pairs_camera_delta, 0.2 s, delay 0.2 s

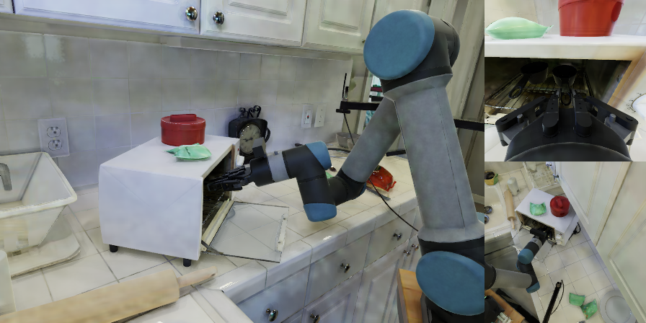R -71 60 875, -95 27 19, 10 -30 95, 20. Camera 440, 7 -95 -31

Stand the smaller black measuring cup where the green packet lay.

position x=+65 y=-20 z=-9 rotation rx=+0.4 ry=-3.7 rz=-0.9 grip=-20
